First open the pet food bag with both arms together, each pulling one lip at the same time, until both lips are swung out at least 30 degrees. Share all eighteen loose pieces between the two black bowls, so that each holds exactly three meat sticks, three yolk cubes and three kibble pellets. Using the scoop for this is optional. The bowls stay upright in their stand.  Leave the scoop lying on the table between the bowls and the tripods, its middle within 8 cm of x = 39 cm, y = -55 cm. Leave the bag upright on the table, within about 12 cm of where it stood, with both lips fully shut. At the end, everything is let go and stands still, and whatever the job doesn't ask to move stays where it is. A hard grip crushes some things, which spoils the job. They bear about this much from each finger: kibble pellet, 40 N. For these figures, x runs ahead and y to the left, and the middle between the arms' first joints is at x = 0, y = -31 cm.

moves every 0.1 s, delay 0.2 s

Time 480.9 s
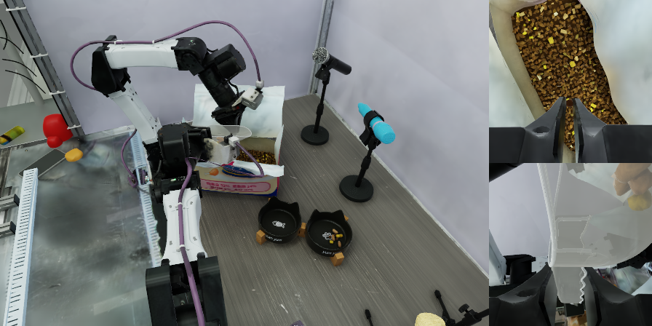C546 R464632406515518597512597480026 L495651429554580473454501411006

L490441480492513497495
L488451463493512498495
L487460449494511500495
L486480441496509502495
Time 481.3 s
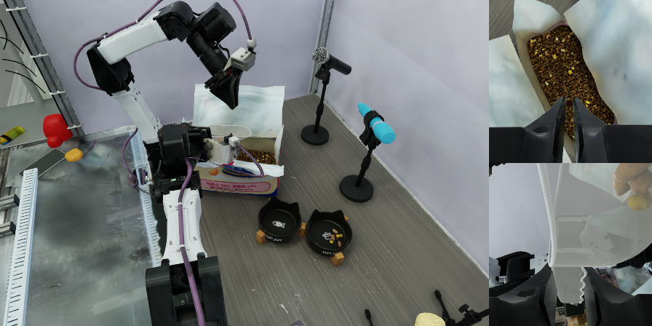C546 R464632406515518597512597480026 L494627426561571465448501414006

L490495447498504504495
L495506455499499504495
L501506469500496503495
L505514474499495501495
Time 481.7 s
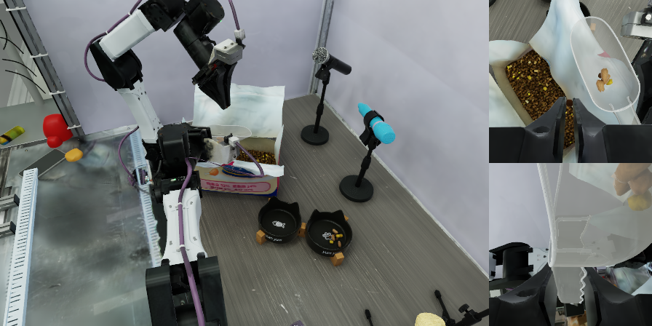C546 R464632406515518597512597480026 L489618408556569453436500423006

L509520479498495499495
L509525479498496498495
L508523480498497497495
L509512484497498496495
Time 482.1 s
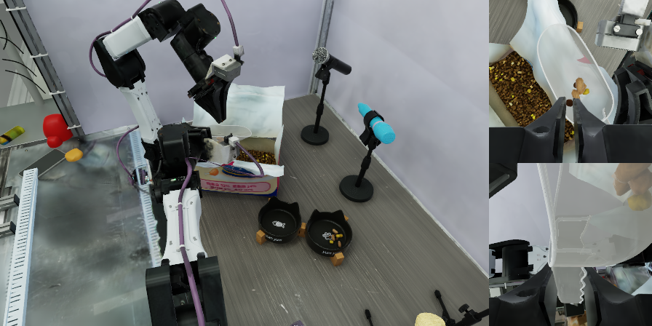C546 R464632406515518597512597480026 L487623401553571455437498422006

L510506489497498495495
L509503493497498496495
L508503494498499497495
L506503494
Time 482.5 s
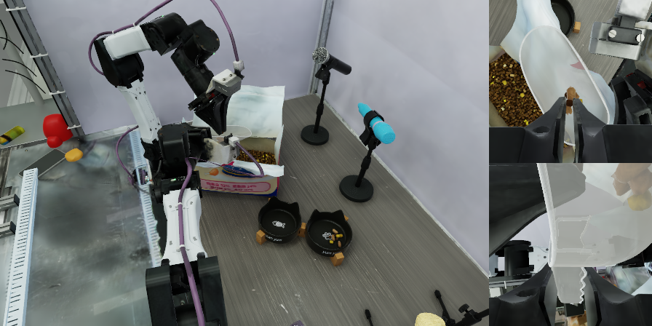C546 R464632406515518597512597480026 L487627398555571455438498422006

L506503494499500498514
L505504494499500499512
L505493495499500499510
L504481495
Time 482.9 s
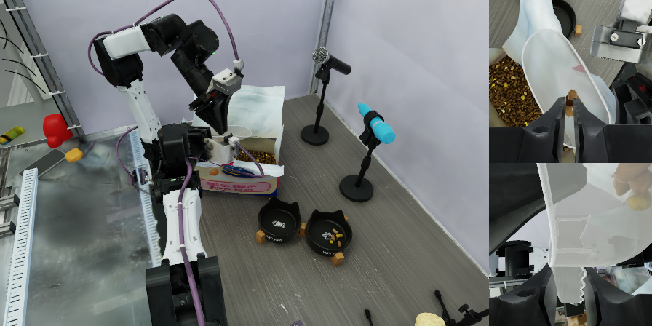C546 R464632406515518597512597480026 L488627398556570455438499421012

L503481496
L501487497
L497500501
L497504501502500503500
